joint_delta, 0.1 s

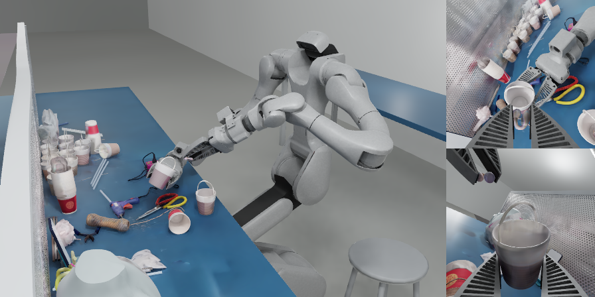R joints -75 -24 -20 -70 7 39 37, 345 -3 151, 55 83 8, 72 -52 46, 66. L joints 75 63 11 -151 -16 53 -33, 251 51 244, 62 -56 -55, -76 -26 -59, 26. Base. Camera 773 1458 818, -39 -85 -34, -91 42 0

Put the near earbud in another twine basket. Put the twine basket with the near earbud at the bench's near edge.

R510503494512501506510497 L490497514504504501502497 B500500500
